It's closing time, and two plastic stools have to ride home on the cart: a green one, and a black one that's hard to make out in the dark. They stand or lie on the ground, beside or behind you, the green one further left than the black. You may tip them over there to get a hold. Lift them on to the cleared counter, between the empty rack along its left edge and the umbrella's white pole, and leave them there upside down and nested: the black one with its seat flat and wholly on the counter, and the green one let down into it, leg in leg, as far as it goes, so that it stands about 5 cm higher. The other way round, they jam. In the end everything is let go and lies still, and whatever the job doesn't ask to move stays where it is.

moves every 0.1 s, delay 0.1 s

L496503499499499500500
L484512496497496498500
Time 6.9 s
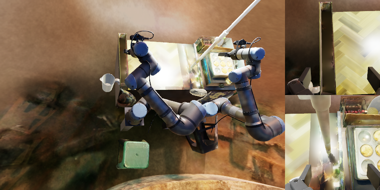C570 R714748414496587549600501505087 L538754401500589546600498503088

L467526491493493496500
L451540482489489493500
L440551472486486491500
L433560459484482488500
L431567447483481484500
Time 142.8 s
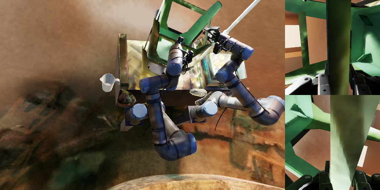C570 R651708430440536572463408515030 L601708403531544584485590458030

R500502499 L500502499
R500502499 L500502499
R499502499 L500502499
R500503499 L500502500
R500502499 L500502500
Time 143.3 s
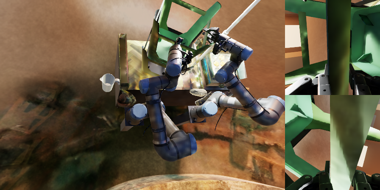C570 R651709430440536572463408515030 L601710403531544584485590458030

R500502499501500500490 L500502499
R499502499 L500502499501500500490
R500502499 L500502499
R500502500 L501502500
R500502499 L501502499
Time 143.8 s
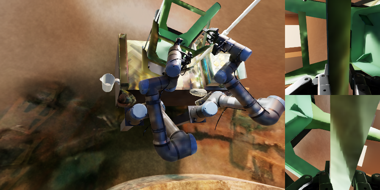C570 R651710430441535572463408514030 L601711403531544584485590459030

hold
hold
hold
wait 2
R499506499 L500506500501500500490
R499511499501500499490 L500512499
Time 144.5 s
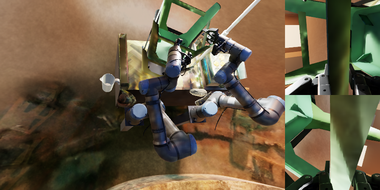C570 R651711430441535572463408514030 L601712403531543585485590459030

R499515498 L500516499502500500490
R499514498502499500490 L500515498
R499512498 L500512499
R499512499 L500512499
R500513499 L500513500501500499490
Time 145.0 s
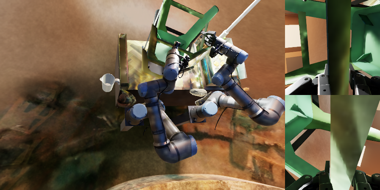C570 R651717429440534573463408512030 L600718402531542585485591461030

R500516499 L501516499
R500516499 L501516499
R500516500501500499490 L501516499
R500516500 L500516500501500500490
R500513500 L500512500
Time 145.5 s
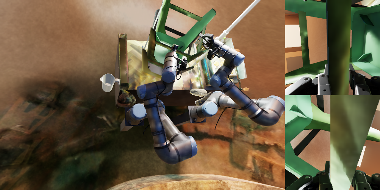C570 R651724429440534573462408512030 L601725402531541586486591461030

R500514500 L500512500
R499514500 L500513499
R499517500 L500516500
R499517500 L500515500
R500517500 L500515500
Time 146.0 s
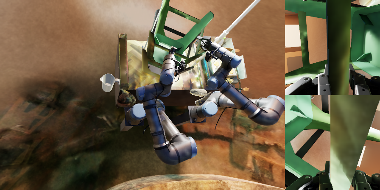C570 R651730429441534573462408511030 L600732402531541586486591462030

R499518500 L500516499
R499517500 L500515499
R500516500 L500515500
R500516500 L501514500
R500517500 L501515500
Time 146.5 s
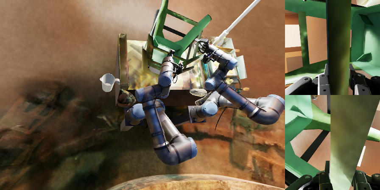C570 R651737429441534573462408511030 L600739402531541586486591461030

R500517500 L501516499
R500518500 L500516499
R499517500 L500515500
R499511500 L500509500
R500510500 L501509500
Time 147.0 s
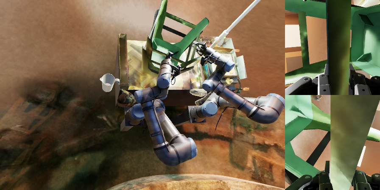C570 R651745429441534573462408511030 L600747402531541586486591461030

R500511500 L501509500
R500514500 L500512500
R499512500 L500511500
R499511500 L500510500
R500510500 L500508500
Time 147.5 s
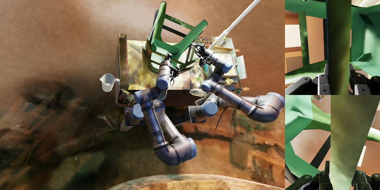C570 R651749429441534573462408512030 L600751402531541586486591461030

R500509500 L500507500
R500508499 L501507500
R500507500 L501506500
R500507500 L500506500
R499507500 L500505500
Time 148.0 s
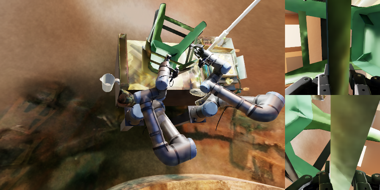C570 R651753429441534573462408512030 L601755402531541586486591462030

R499506499 L500504500
R499505500 L500503500
R499505500 L500503500
R499505500 L500503500
R500505499 L500503500
